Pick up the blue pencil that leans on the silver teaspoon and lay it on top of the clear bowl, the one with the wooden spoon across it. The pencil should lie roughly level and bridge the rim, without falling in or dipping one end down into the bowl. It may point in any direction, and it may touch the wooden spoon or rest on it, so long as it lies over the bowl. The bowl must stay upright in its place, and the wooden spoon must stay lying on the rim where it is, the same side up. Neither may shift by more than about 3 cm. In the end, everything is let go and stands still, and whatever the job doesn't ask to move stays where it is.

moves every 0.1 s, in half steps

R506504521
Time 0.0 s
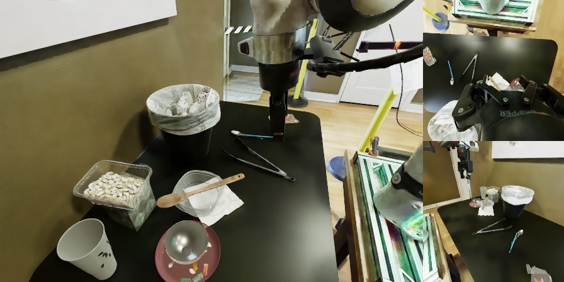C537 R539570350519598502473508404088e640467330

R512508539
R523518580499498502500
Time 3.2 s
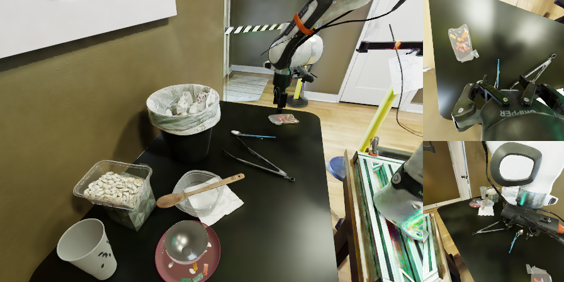C537 R570617456500600500491500400088e607478370

hold
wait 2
R500522500498500499460
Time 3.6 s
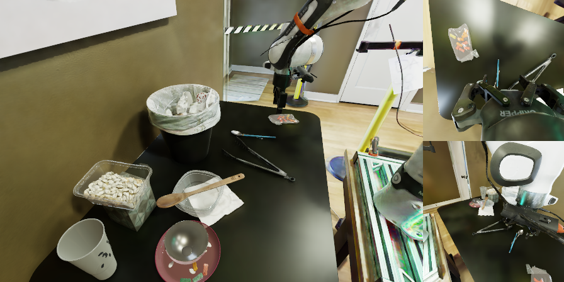C537 R570617455500600500491500400087e606479370

R499542502498500499460
R498576504501500498460
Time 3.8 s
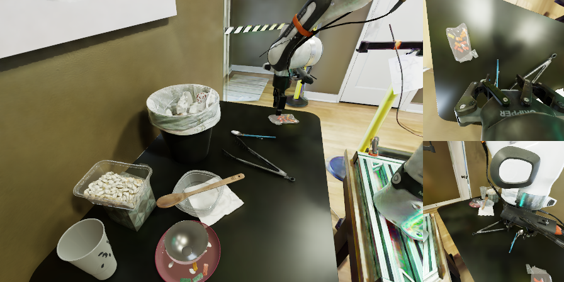C537 R570619455499600500491500400071e605480371

R499604506501500498460
R500622509501500498467
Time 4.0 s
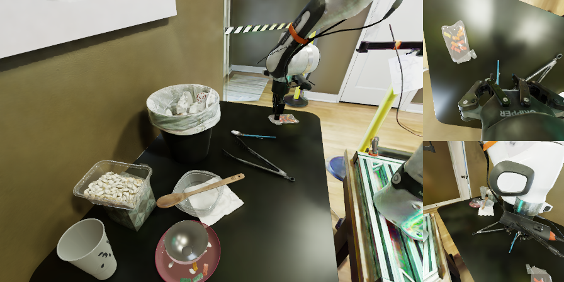C537 R570626455500600500491500400052e602483374

R500632509501500498477
R499624511501500498486
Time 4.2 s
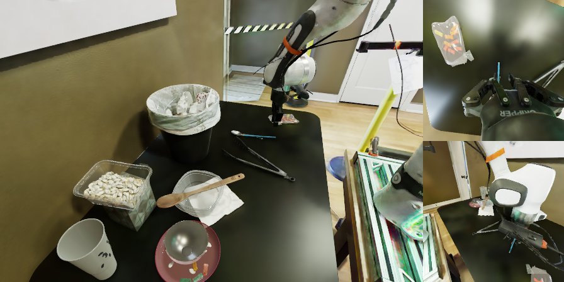C537 R570636455500600500491500400036e599487379

R498614513500500500495
R497592512
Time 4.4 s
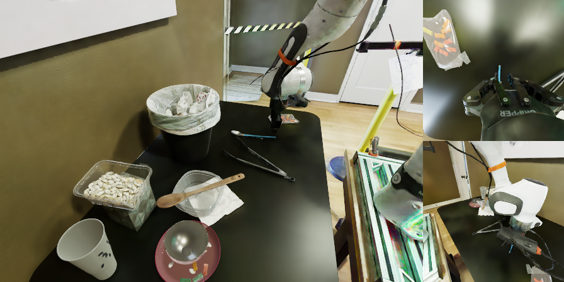C537 R571645455500600500490500400033e596492383

R497574512
R497550512
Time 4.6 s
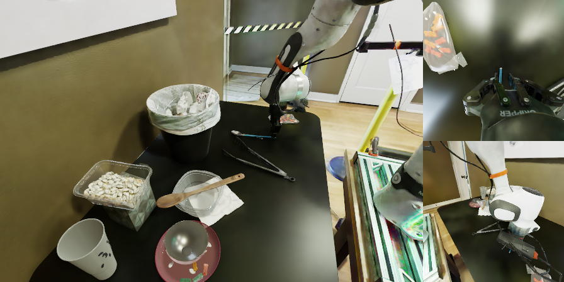C537 R571651455500600500490500400033e595496386

R495534511
R494522508
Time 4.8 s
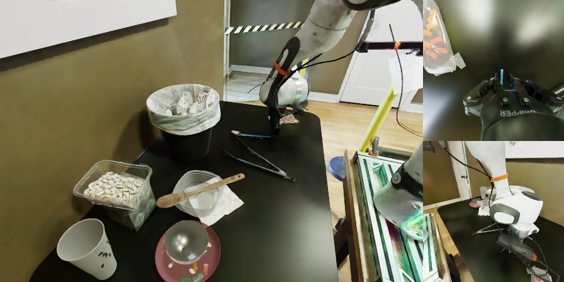C537 R571653455500600500490500400033e594498388

R495516506
R496508505
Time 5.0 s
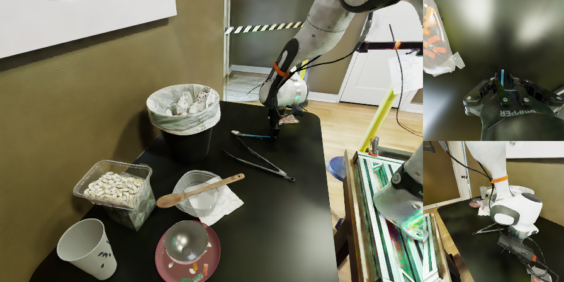C537 R570655456500600500490500400033e594499389

R497504505
R498502504
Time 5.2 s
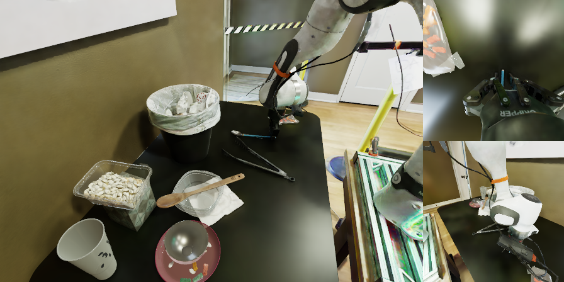C537 R570655456500600500490500400033e594500389

R498500504
hold
hold
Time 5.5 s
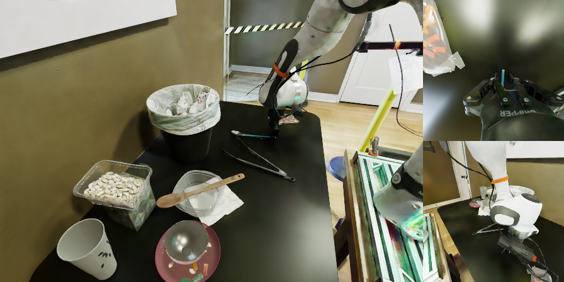C537 R570655456500600500490500400033e594500389

R499500502500498500466
R499500502500498500466
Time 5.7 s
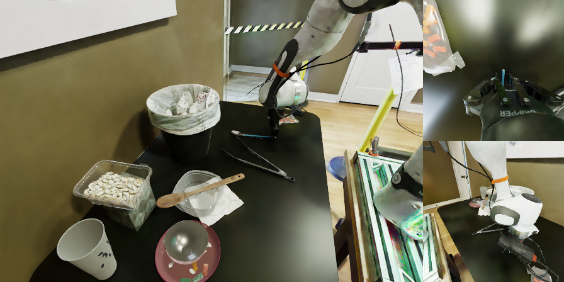C537 R570655456500600500491500400025e594500389

R499500502500500500470
R500500500500500500479
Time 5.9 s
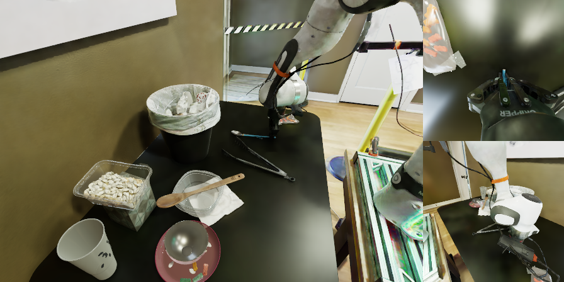C537 R570655456500600500491500400009e594500389

R501502498500500500488
R501500498500500500494
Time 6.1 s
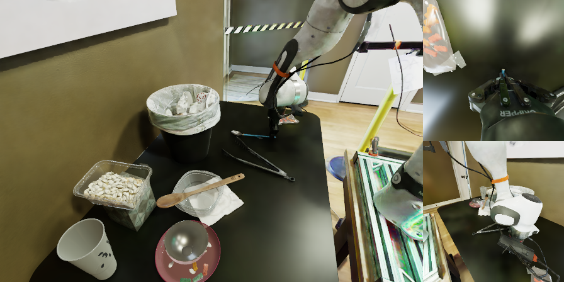C537 R570655456500600500491500400006e594500389

R501500498500500500494
R501500498500500500494
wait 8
R503480495
R503460493
R513422473
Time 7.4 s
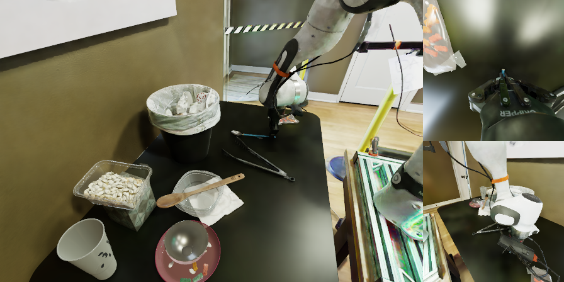C537 R570654456499600500491500400006e594499389

R523386453
R534358416
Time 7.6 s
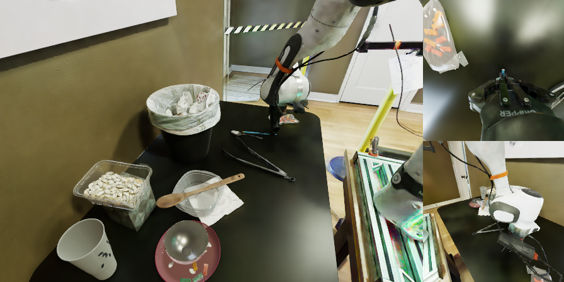C537 R571648455499600502491502400006e596494386

R541342382
R534346348495498496494
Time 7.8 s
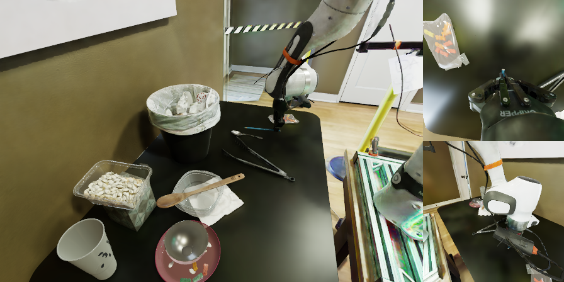C537 R573639450499600503492503400006e600487378

R525354323494498495494
R504370309495496497494
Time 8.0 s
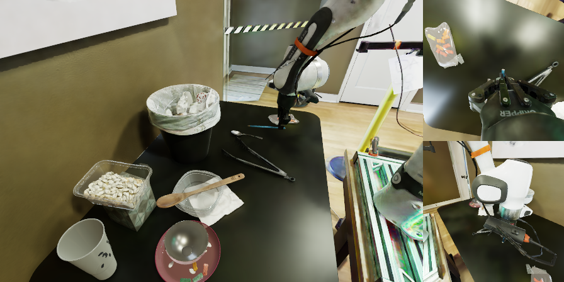C537 R574630440500600502495502400006e606479369

R488384305495494497494
R464402307495490497494
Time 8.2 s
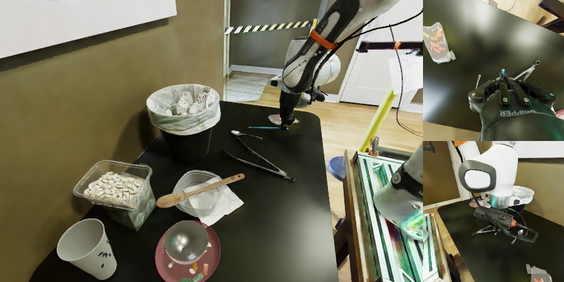C537 R571623427501600502498502400006e613473360

R450414314497486496494
R428428327497482496494
